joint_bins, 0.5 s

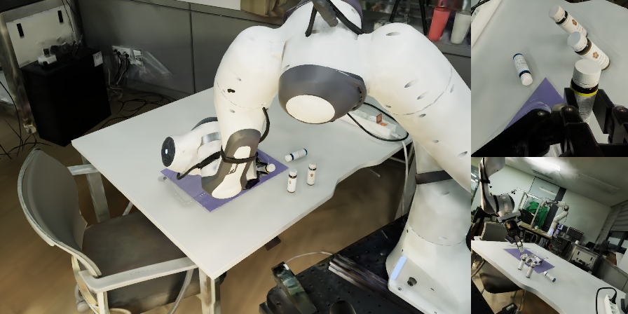R joints 71 46 -39 -119 -25 122 9, 473 86 105, 7 -85 -53, -66 36 -66, 22. Camera -307 679 836, 69 -44 -58, -54 -84 0

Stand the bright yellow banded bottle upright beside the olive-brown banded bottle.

113 136 150 138 121 110 69 1
